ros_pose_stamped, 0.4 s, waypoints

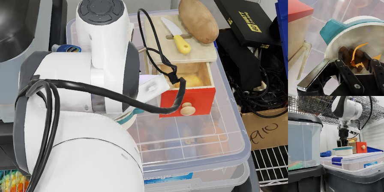R 708 32 280, 25 1 -97, -47 88 -11, 44. Camera 146 -5 1009, 61 -4 -79, -6 -100 0
pose: {position: {x: 0.7077, y: 0.0320, z: 0.2799}, orientation: {x: -0.247, y: 0.961, z: -0.027, w: 0.121}}
gripper: {position: 0.0444}

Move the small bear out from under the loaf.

pose: {position: {x: 0.6839, y: 0.0288, z: 0.3548}, orientation: {x: -0.212, y: 0.962, z: -0.037, w: 0.169}}
gripper: {position: 0.0419}
